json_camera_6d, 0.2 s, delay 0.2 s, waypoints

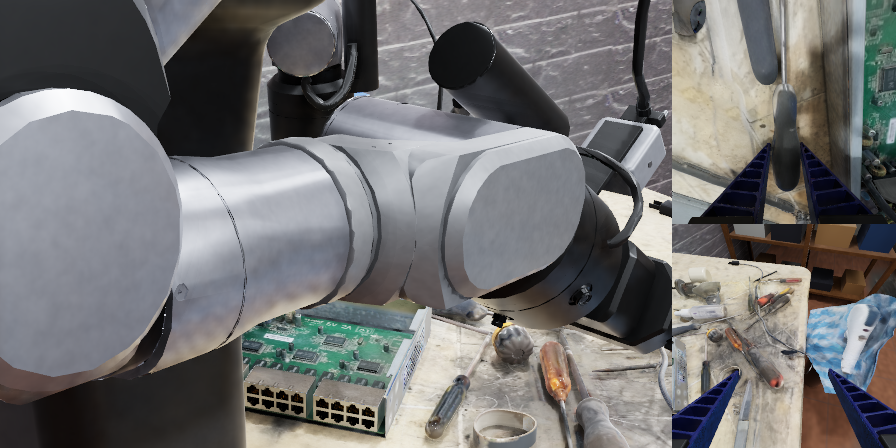R 211 73 711, 56 26 78, 75 24 -62, 103. L -18 61 1124, 8 92 38, -47 37 -80, 34. Camera 544, 0 -91 -42
{"right": {"position": [0.211, 0.073, 0.711], "rotation": [0.353, -0.934, 0.058, 0.746, 0.244, -0.619], "gripper": 0.103}, "left": {"position": [-0.018, 0.061, 1.124], "rotation": [0.881, 0.115, -0.458, -0.466, 0.375, -0.802], "gripper": 0.034}}

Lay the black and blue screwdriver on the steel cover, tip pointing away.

{"right": {"position": [0.211, 0.073, 0.711], "rotation": [0.353, -0.934, 0.058, 0.746, 0.244, -0.619], "gripper": 0.103}, "left": {"position": [-0.020, 0.059, 1.124], "rotation": [0.888, 0.121, -0.444, -0.455, 0.381, -0.805], "gripper": 0.000}}
